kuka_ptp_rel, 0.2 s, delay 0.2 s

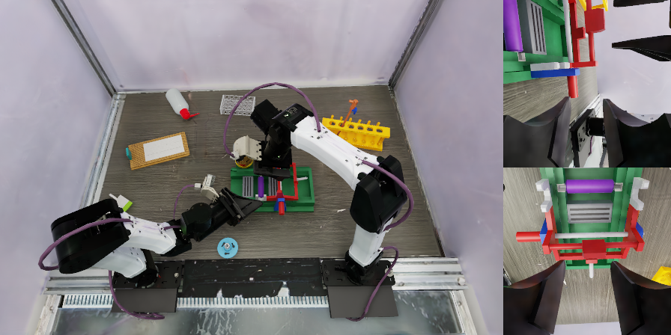R joints 39 101 93 -71 -8 -49, 270 -85 164, 5 23 -97, 100 -2 4, 52. L joints -62 82 12 59 -14 -77, 176 -14 127, 65 -73 -19, -7 -31 95, 36. Camera -171 -29 950, 50 2 -87, -1 -100 -3

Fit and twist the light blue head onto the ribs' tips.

R: PTP_REL {A1 3.02, A2 -1.95, A3 -2.31, A4 2.39, A5 1.95, A6 7.45}
R: GRIP(40.2)
L: PTP_REL {A1 6.77, A2 0.89, A3 -0.10, A4 1.40, A5 8.47, A6 5.61}
L: GRIP(87.5)
